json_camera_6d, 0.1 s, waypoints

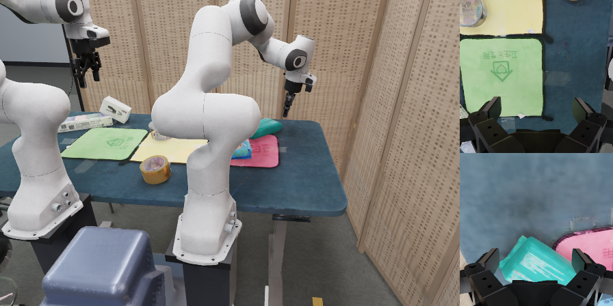R 254 -185 1402, -15 84 53, -28 47 -83, 85. L -503 -254 1116, -1 88 48, -14 47 -87, 85. Camera 636, 0 -87 -49
{"right": {"position": [0.254, -0.185, 1.402], "rotation": [0.947, 0.277, -0.162, -0.281, 0.475, -0.834], "gripper": 0.085}, "left": {"position": [-0.503, -0.254, 1.116], "rotation": [0.991, 0.076, -0.113, -0.136, 0.470, -0.872], "gripper": 0.085}}

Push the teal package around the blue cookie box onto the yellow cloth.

{"right": {"position": [0.224, -0.180, 1.375], "rotation": [0.874, 0.379, -0.304, -0.458, 0.436, -0.774], "gripper": 0.085}, "left": {"position": [-0.503, -0.254, 1.116], "rotation": [0.991, 0.076, -0.113, -0.136, 0.470, -0.872], "gripper": 0.085}}
